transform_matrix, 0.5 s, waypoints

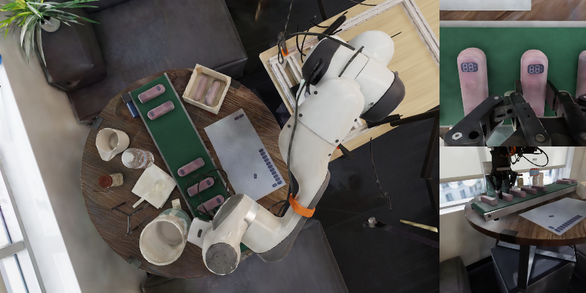R 594 269 61, 0 0 -100, -3 100 0, 30. Camera 510 96 963, -3 -7 -100, -89 45 0
matrix: -0.999 -0.035 -0.001 0.594 -0.035 0.999 -0.001 0.269 0.001 -0.001 -1.000 0.061; gripper: 0.030

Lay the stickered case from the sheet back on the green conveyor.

matrix: -0.999 -0.033 0.001 0.594 -0.033 0.999 -0.004 0.267 -0.001 -0.004 -1.000 0.063; gripper: 0.000
